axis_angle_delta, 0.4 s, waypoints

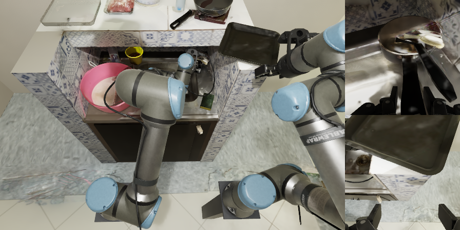R 367 -334 579, 48 2 -88, 3 -100 0, 88. L 757 -113 232, 61 -24 -76, -37 -93 0, 43. Camera -116 42 1085, 53 -2 -85, -2 -100 2

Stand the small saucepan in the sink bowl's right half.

left position: 3.7 -1.5 -1.3; rotation: 0.79 0.62 0.00 0.6; gripper: 4.2
